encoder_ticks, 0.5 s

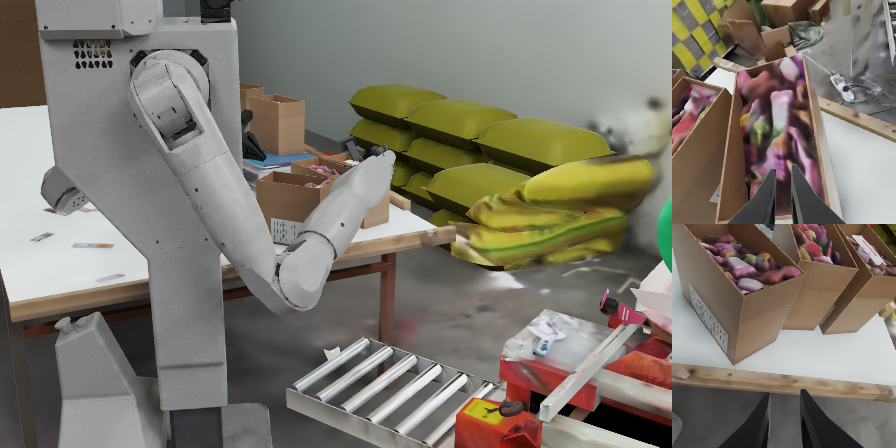R joints -28 -16 48 105 4 -23 64, 423 211 225, -16 85 -50, 91 32 26, 18. L joints -47 -2 61 -140 4 10 75, 199 427 247, 79 -34 -51, -53 -80 -29, 9. Camera 118 -1744 839, 12 93 -34, 99 -13 0
1732,1863,2598,3242,2096,1784,2777,18,1518,2030,2740,457,2093,2159,2904,9

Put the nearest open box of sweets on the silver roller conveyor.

1645,1946,2644,3122,2070,1838,2869,8,1517,2031,2804,498,2120,2149,2967,10
